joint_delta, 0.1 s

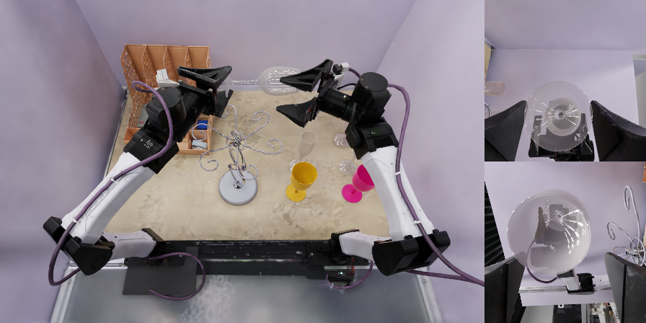R joints 11 71 80 -11 -46 91, 300 -92 461, 54 84 -3, -6 0 -100, 88. L joints -37 72 81 -10 -12 -90, 335 54 468, 91 -42 -2, 1 -2 100, 69. Camera -161 11 951, 49 0 -87, 0 -100 0

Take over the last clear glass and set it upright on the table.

R521539534521542502501 L501499499498505501459
